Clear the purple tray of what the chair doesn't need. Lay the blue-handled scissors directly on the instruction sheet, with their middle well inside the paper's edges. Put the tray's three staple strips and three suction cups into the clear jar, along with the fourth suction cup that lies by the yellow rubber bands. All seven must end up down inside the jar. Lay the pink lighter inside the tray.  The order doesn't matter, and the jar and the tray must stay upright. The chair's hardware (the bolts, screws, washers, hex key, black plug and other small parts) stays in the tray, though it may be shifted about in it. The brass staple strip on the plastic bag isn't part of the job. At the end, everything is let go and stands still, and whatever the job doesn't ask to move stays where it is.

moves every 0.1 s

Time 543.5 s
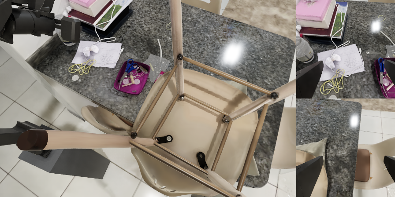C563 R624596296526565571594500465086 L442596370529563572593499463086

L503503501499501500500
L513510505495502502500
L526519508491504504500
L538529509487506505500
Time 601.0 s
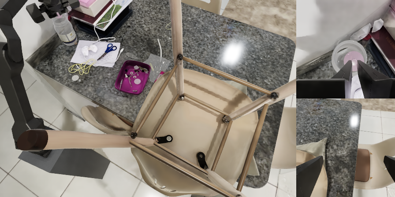C563 R624596296526565571594500465086 L408622419469582549583498556006

L498501500
hold
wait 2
L499507503
L497519506
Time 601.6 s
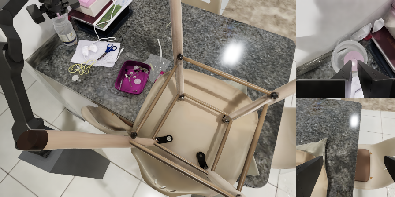C563 R624596296526565571594500465086 L408624420469582549583498556006

L496524506
L497515503
L499504501
hold
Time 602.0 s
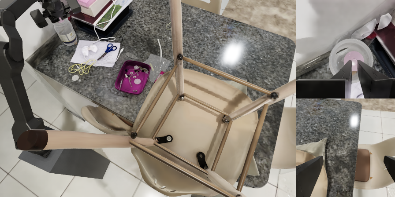C563 R624596296526565571594500465086 L407629421469582549583498556006

hold
hold
hold
L500499500500500501514
L499499500500500501511
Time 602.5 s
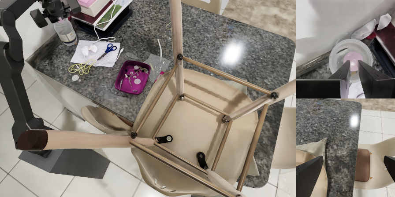C563 R624596296526565571594500465086 L407629421469582549583498556015

L500497500500500500506
L500498500
L501491498
L503486495
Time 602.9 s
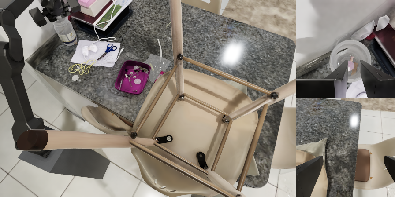C563 R624596296526565571594500465086 L407627420469582548583498556016

L508481487
L512479481
L508487487
L502495496
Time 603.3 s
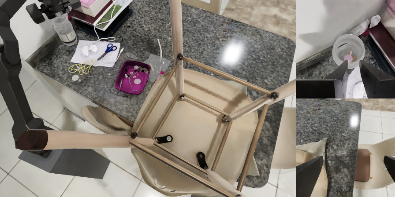C563 R624596296526565571594500465086 L411620415469582549583498556016

hold
hold
hold
hold
L509503499500502500500
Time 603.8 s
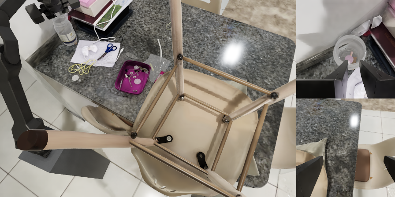C563 R624596296526565571594500465086 L410620415469582549583498556016

L533510496498509500500
L565520488495518499500
L593529476493527499500
L608536460492532498500
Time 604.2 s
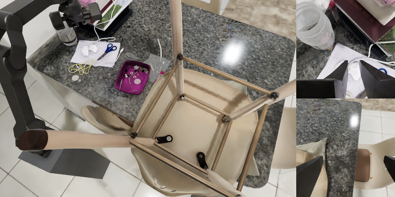C563 R624596296526565571594500465086 L438629408484586549595500531016

L613540443491536499500
L608541427491537500500
L597541416491537500500
L578538413491534500500
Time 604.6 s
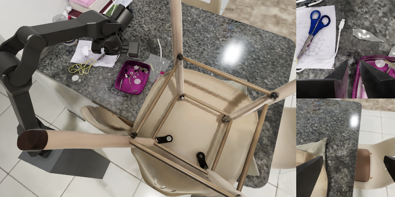C563 R624596296526565571594500465086 L479645377507591540598500481016

L557532420493530501500
L538523435495523501500
L520514460497514501500
L507505484499505501500
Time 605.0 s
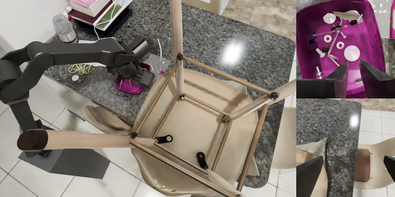C563 R624596296526565571594500465086 L492653355516594530589499455016

L501501497
hold
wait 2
L500501501
L500503501
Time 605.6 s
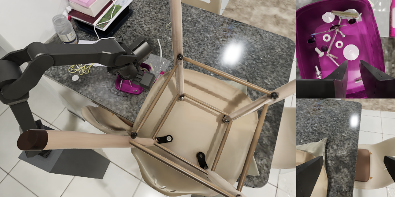C563 R624596296526565571594500465086 L492653355516594531589500455016

L500504502
L501505502
L501504502
L501504501
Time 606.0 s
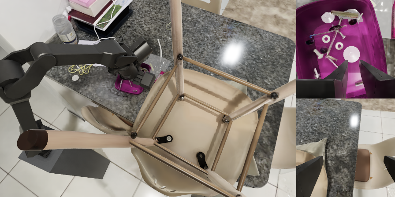C563 R624596296526565571594500465086 L492655356516594531589500455016

L500504502
L501505502
L500505502
L501505501
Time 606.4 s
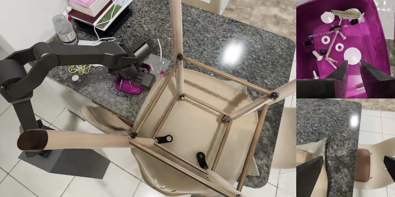C563 R624596296526565571594500465086 L492657356516594531589500455016

L500504502
L501504502
L501504502
L501505502
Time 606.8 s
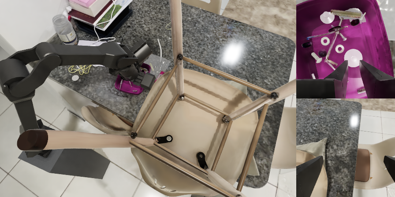C563 R624596296526565571594500465086 L493658357516594531589500455016

L501504502
L501504501
L501504501
L501505501
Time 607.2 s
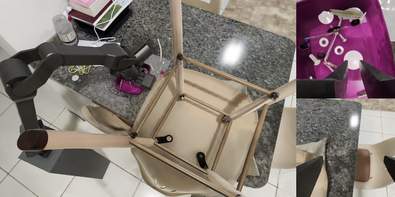C563 R624596296526565571594500465086 L493660357516594531589500455016

L501505502
L501504502
L500503501
hold
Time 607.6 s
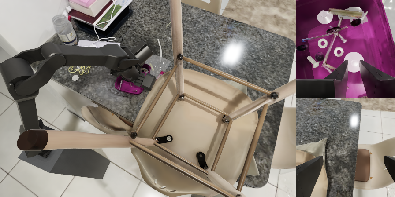C563 R624596296526565571594500465086 L493661358516594531589500455016

hold
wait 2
L500500499499500499490
L500500499499500499490
hold
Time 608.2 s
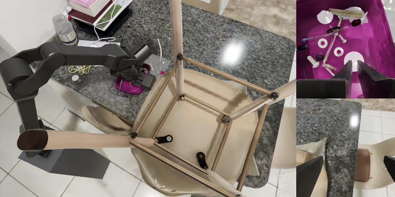C563 R624596296526565571594500465086 L493661358517594530589499455005

hold
L500499500
L500497500
L497482502501499500500
L494465504
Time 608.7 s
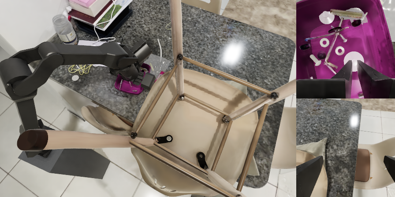C563 R624596296526565571594500465086 L492657358516594530590499455005

L486458510505494498500
L479460515507489497500
L475464518509486497500
L474464519509486497500
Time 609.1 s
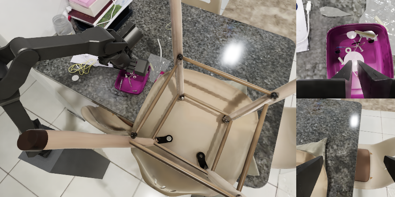C563 R624596296526565571594500465086 L485642364514590542595500468005

L473464520509487497500
L473465519508487496500
L484478512505492497500
L495492504502497499500
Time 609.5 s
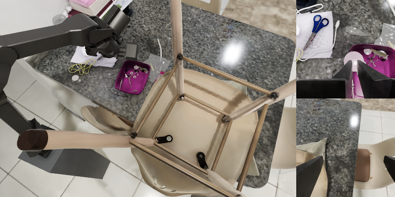C563 R624596296526565571594500465086 L476632371510585551598499482005

hold
hold
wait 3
L495497507500498500500
L482493528501491500500
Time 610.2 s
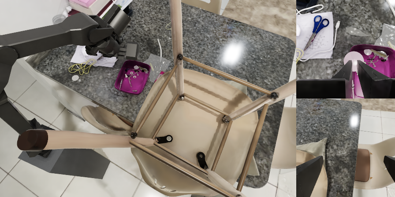C563 R624596296526565571594500465086 L475631373509585552599499484005

L461488552502482500500
L438486570502474500500
L416484577503469500500
L399486574503467500500
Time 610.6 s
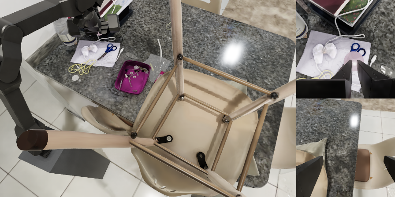C563 R624596296526565571594500465086 L449626401490583554598499520005

L391487562503468500500
L395490546502472500500
L413494529502478500500
L446497515501486500500
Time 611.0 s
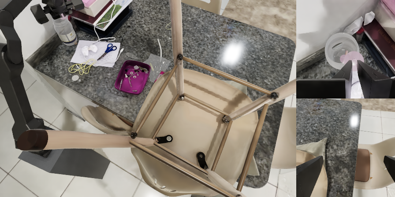C563 R624596296526565571594500465086 L411622418471582550585498553005

L478499505500494500500
L496500501
hold
hold
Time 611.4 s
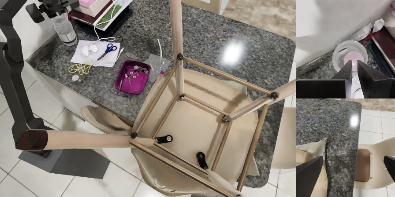C563 R624596296526565571594500465086 L408622419469582549583498556005

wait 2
L499508503
L497520507
L496524508
L497515504
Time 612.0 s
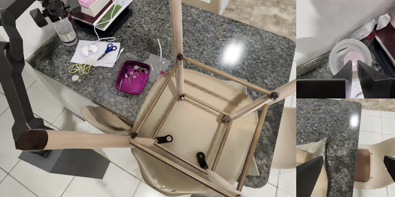C563 R624596296526565571594500465086 L407629421469582548583498556005

L499503501
hold
hold
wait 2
L501498500501500501516
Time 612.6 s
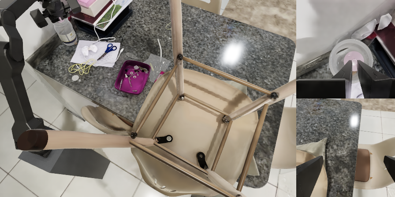C563 R624596296526565571594500465086 L407629421469582548583498556008

L500498500501500501516
L500498500501500501510
L500498500
L501492497
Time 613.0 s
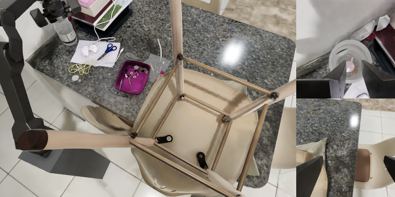C563 R624596296526565571594500465086 L407628421469581549583498556020

L503485495
L508479488
L512477482
L509486488
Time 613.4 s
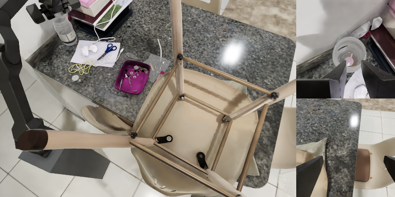C563 R624596296526565571594500465086 L410620416469581550583498555020

L503495495
hold
hold
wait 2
L505502500499501500500
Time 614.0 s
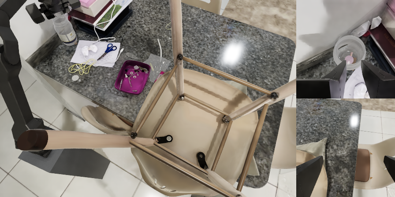C563 R624596296526565571594500465086 L411620416468581549583498556020

L518506499500505500500
L537512496500509500500
L556520490500514501500
L570525483500518501500
